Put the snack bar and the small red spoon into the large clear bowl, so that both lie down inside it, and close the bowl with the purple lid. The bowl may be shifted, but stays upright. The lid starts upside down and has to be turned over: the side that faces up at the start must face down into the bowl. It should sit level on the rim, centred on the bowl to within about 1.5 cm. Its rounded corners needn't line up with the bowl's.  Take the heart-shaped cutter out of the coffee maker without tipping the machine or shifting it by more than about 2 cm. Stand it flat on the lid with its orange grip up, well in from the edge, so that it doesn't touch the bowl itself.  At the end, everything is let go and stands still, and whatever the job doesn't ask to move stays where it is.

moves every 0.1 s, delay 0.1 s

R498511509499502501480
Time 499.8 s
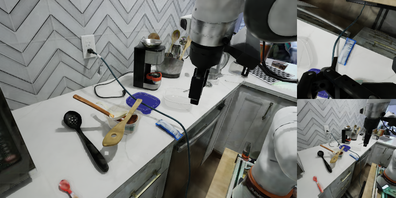C532 R541559357515596524460528413088e644507302

R495523519497505503480
R493530525496506504482
R492536531495508504492
R491538532495509505500
R490536530495508505500
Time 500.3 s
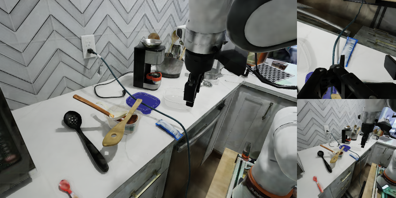C532 R540569365513597519454523414068e641505304

R490537530495508505500
R489537529495509506500
R490535528495509506500
R490536528495509506500
R490537529494509506500
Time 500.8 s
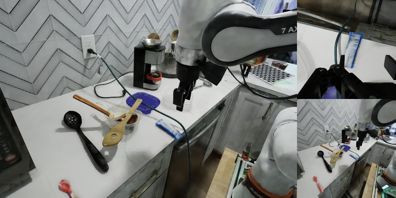C532 R537582375510599513445516418068e634501307

R490536527495509505500
R490538526494509505500
R490539524495509505500
R491538521495509505500
R493529516496507504500
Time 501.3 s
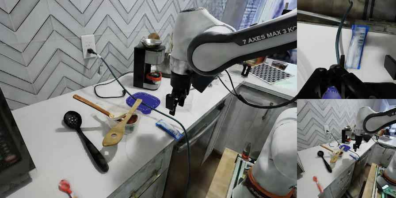C532 R535594384506600507438509422068e627497312

R495525510497506504500
R496521506497505504500
R497520503498505504500
R498518502498505504500
R498515502499504504500
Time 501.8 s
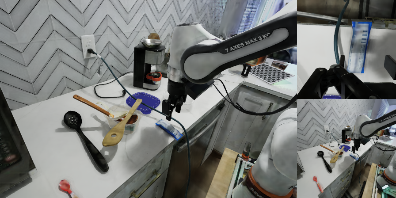C532 R534604387504600502433504426068e621495317

R499513503499504503500
R499511503499504503500
R499511503499504503500
R498511503499503503500
R498509503499503503500
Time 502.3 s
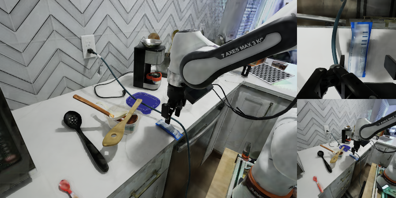C532 R534609387502600500431502428068e620495319

R499506503499502502500
R499504502500502502500
R499502502
R498501502
R499501502
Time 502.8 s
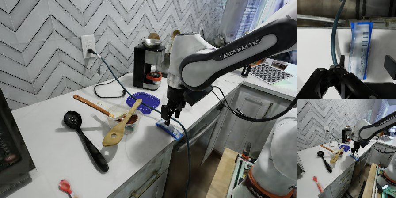C532 R534610387502600500430501428068e619494320

R499500502
hold
hold
hold
hold
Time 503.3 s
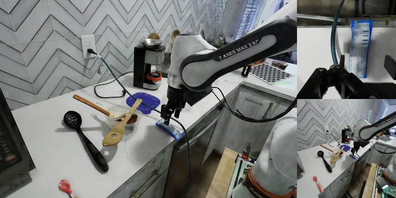C532 R533610388500600500429500429068e619494320

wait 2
R499509501500501500500
R499516503500502500500
R498521504
R498518503
R498517503499502499500
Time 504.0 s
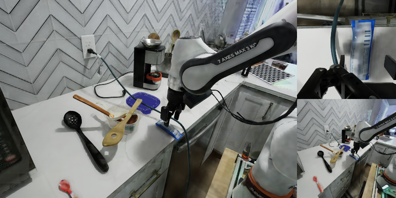C532 R534614388499600501428500430068e617494321

R497516502
R497515502
R498512501
R498511501
R498510500
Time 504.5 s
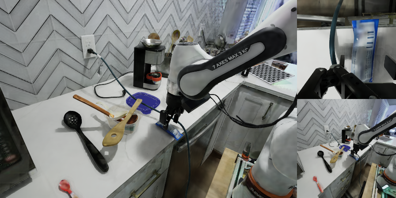C532 R533618389500600500427500431068e614494323

R498511500
R498512500
R498510500
R498508500
R498505500
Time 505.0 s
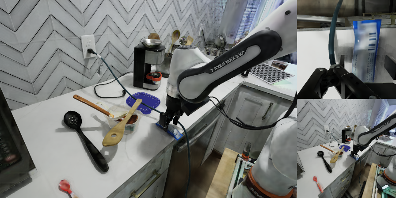C532 R533621389500600500427500431068e613493324

R498504500
R498503500500500500460
R498503500500500500460
R498503500500500500460
R499502500500500499460
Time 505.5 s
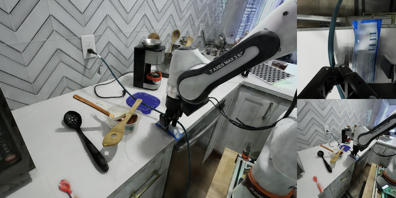C532 R533622389499600500427500431047e612493325

R499501500500500499460
R499500500500500499460
R499500500500500500460
R500500500500500500460
R500500501
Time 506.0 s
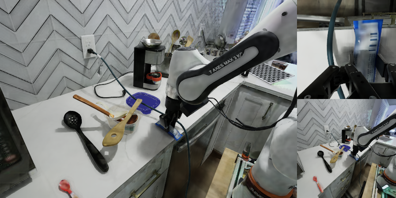C532 R533622389499600500427500431041e613493324

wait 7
R500477501
R500454501
R503435508
R508421514500502500490
R516435525500504500490
R522454534500504499490
R526472540500504499490
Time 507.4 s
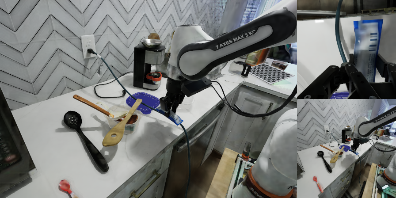C532 R532603394498600500424499435041e618494320

R521486529500502498490
R519492531499502497490
R518494533499503497490
R520495540499503497490
R517495533499502498490
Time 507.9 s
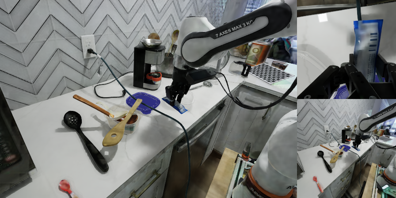C532 R540599408498600501419499441041e616494322

R517495535499502498490
R517494537499503498490
R518494542500503498490
R515494534
R516495535500502498490
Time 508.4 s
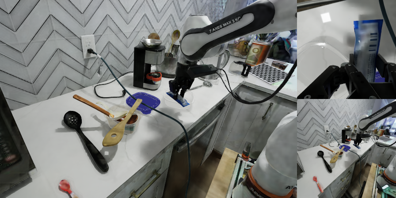C532 R545599422498600500415498447041e612493328

R516495538500502498490
R517494541500503498490
R515494535
R513494532500501498490
R511494527500501498490
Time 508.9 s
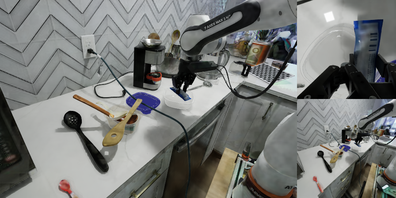C532 R551600434498600500412499453041e607493335

R510494523
R509494520500500499490
R509493517
R508493514499499499490
R506493511
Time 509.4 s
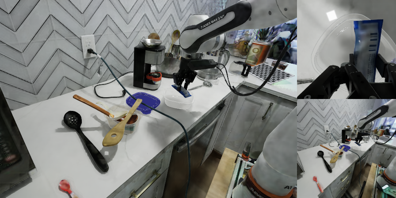C532 R553600442499600501410499456041e605493340

R506493510499499499490
R505493508
R506492508499499499490
R505492505
R504492502
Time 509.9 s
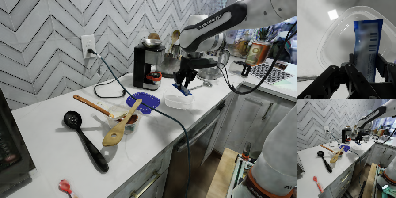C532 R554600446500600501410500457041e603494342

R503492500
R503492498
R503493498
R502495498
R501497498
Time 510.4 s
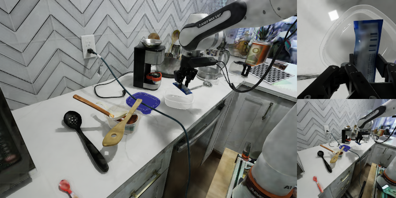C532 R555599446500600500410500456041e603494343

R501498498
R500499498
R500499498
R500499498
R500499498
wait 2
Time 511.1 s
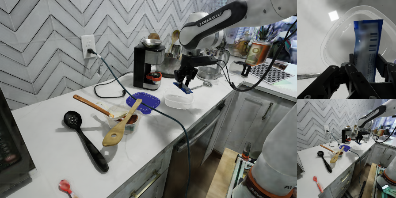C532 R555598446500600500410500455041e603494342

hold
R500501498
R500501499
R501501499
R501501499
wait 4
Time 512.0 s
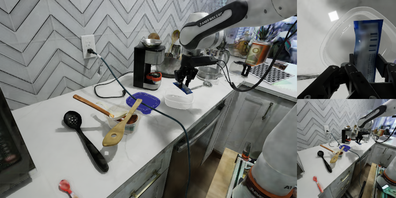C532 R555598445500600499411500455041e603494343

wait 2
R499514505
R498527509500499500490
R497537512
R496542514501498501490
R496534512
R495530510
R495525508
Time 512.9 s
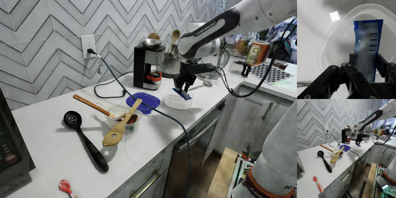C532 R556609447502600500411501454041e600495346

R494522507
R494517506
R494516506
R494515506
R494515506
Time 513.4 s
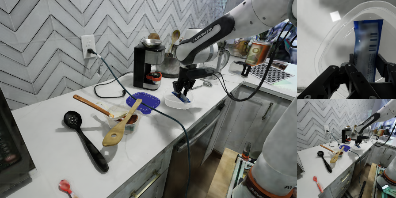C532 R556614447502600500411502454041e599495349

R494516506
R494516506
R495516506
R495513506
R495510506
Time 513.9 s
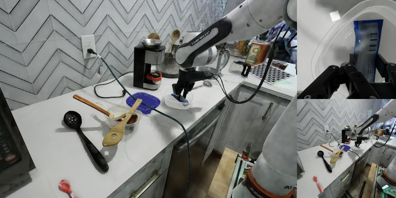C532 R556618447502600500411502454041e597496350

R495508505
R495506505500500502514
R496505505500500502514
R497504504500500501514
R498502503500500500509
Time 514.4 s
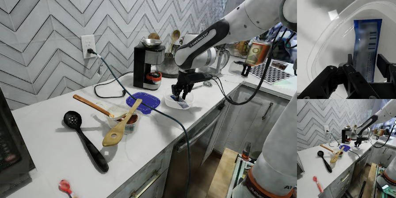C532 R555620448500600500411500454054e597496352

R499500502
R499499502
R499498502
R499498502
hold
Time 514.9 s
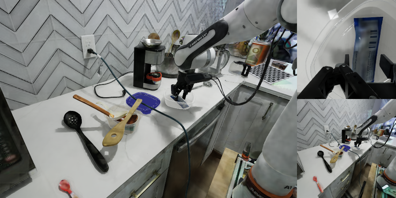C532 R555620449500600501411500454055e596496352

hold
hold
R501500498
R501500498
R501500498
R501500498
R501500498
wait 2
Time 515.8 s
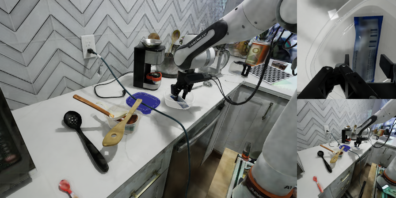C532 R555620449500600500411500454055e596496352

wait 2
R501475500
R501452500
R497432496
R494420490501500501500
R487435477501499501484
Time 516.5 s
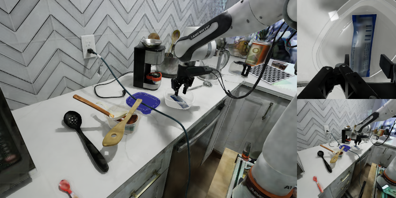C532 R553606449501600499412500453055e599495348

R482455467501498501484
R477474460501498500486
R483490468
R483498466501498500500
R484502464
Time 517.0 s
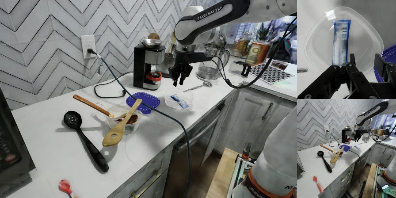C532 R545593439500600499413500451038e604493339

R481503459501498500500
R485502465
R483501463501498500500
R483500462501498501500
R480500459501498501500
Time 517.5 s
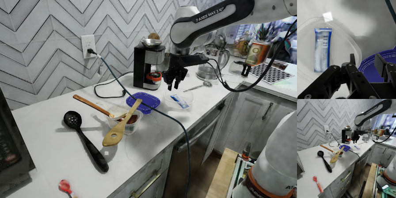C532 R537593429501600499414500448038e605493335

R485500466
R483501464501498501500
R482501462
R479501458500498501500
R483501465
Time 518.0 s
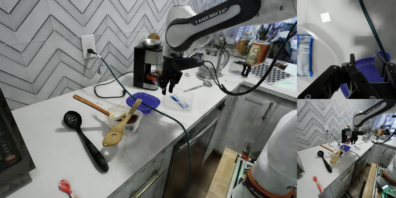C532 R528593416502600500416501445038e606493332

R482501463500498502500
R481501462
R478501457500499502500
R483501464
R482501463499499503500
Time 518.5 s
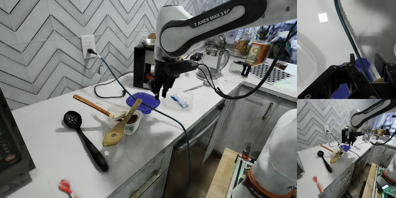C532 R519593403502600501418503442038e607493329

R481501462499499503500
R478501458499498503500
R483502465
R481502464
R480502463499499502500
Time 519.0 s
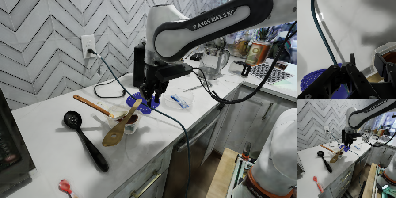C532 R511593392502600501420502439038e607493327

R477501460
R481501467
R478500467499499502500
R476500466498499503500
R471500462498498503500
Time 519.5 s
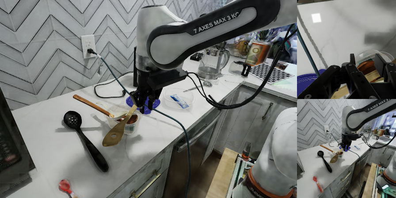C532 R504593379502600502422502437038e606493326

R475500469498499502500
R473501469498499502500
R471502467498499502500
R468502463
R473503469498499501500
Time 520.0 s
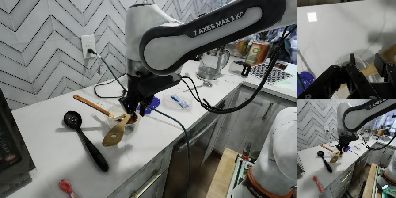C532 R496593367501600502424502435038e604493326

R472502468
R471502467498499501500
R468502463498498501500
R474502470
R473502469
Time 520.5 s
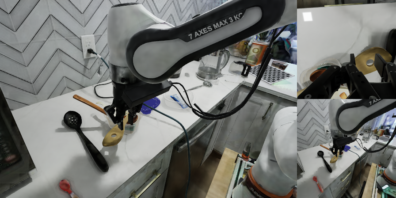C532 R486593354501600501426501432038e599493327

R472502469498499501500
R469502465499498501500
R474502472
R473502471500498500500
R472502470
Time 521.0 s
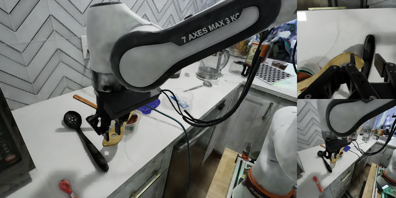C532 R478593343500600500428500430038e593494329

R469502466500498500500
R475502472
R474503471499498499500
R473504470
R469504466499498499500
